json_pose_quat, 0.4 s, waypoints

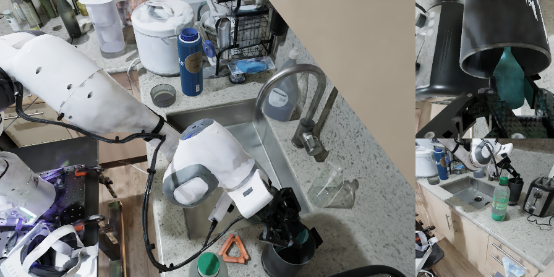R 723 -409 198, 54 -52 -66, 69 72 0, 37. Camera 472 -564 822, 16 60 -79, 97 -25 0
{"arm": {"position": [0.723, -0.409, 0.198], "rotation": [0.384, 0.341, 0.844, -0.155], "gripper": 0.037}}

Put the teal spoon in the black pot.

{"arm": {"position": [0.725, -0.412, 0.199], "rotation": [0.383, 0.346, 0.842, -0.156], "gripper": 0.000}}
